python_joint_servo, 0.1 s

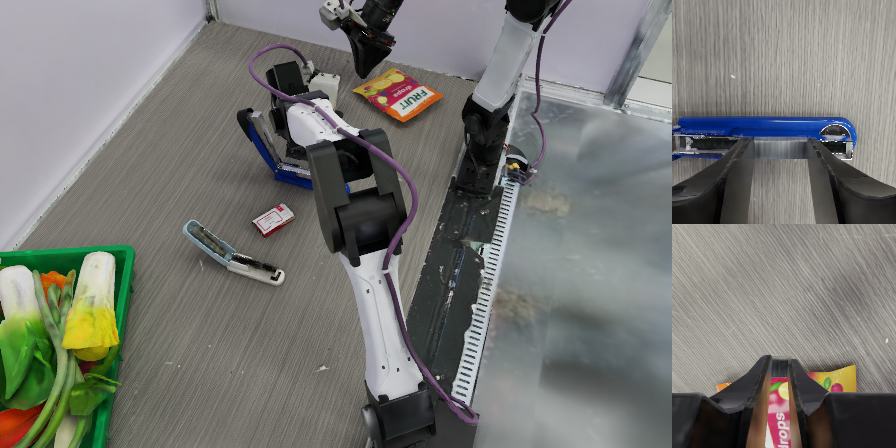R joints -21 83 65 -62 -36 -72, 276 -334 139, 34 50 -80, 81 -58 -2, 11. L joints -51 127 102 -31 23 28, 295 -143 73, 2 -65 -76, -100 -6 3, 33. Camera 4 561 868, 20 -57 -80, -94 -34 0
right.servo_j([-0.369, 1.442, 1.126, -1.084, -0.628, -1.251])
right.gripper.move(0.011)
left.servo_j([-0.890, 2.225, 1.784, -0.533, 0.396, 0.487])
left.gripper.move(0.033)

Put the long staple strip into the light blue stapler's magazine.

right.gripper.move(0.006)
left.servo_j([-0.890, 2.238, 1.791, -0.524, 0.395, 0.490])
left.gripper.move(0.029)
